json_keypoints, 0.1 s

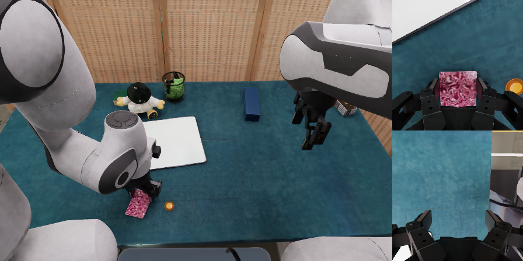R 324 -244 286, -3 0 -100, -100 -2 3, 77. L 298 164 18, 0 -1 -100, -25 -97 1, 52. Camera -111 13 769, 67 -1 -74, 1 -100 2
{"right": {"points": [327.6, -244.9, 406.1, 372.1, -243.2, 284.6, 275.4, -245.6, 287.8]}, "left": {"points": [298.1, 164.4, 137.8, 288.8, 128.6, 18.1, 306.6, 198.7, 17.6]}}

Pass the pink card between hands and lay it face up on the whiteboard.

{"right": {"points": [344.3, -248.5, 395.7, 388.7, -227.9, 276.0, 292.4, -230.8, 278.6]}, "left": {"points": [296.8, 170.1, 176.5, 297.2, 134.8, 58.7, 315.4, 185.3, 55.9]}}
